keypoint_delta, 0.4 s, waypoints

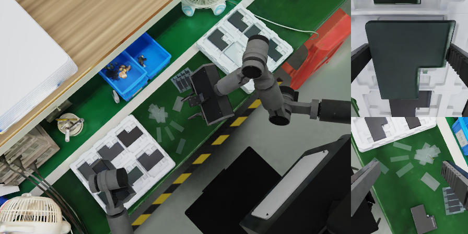R 40 917 261, -46 88 -6, -33 -11 94, 56. L -191 1144 48, 11 99 8, -67 1 75, 65. Camera 1187, 0 97 25, 100 0 0

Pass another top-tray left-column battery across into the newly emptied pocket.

R500500500498500504502501496 L500510502508499494493500510
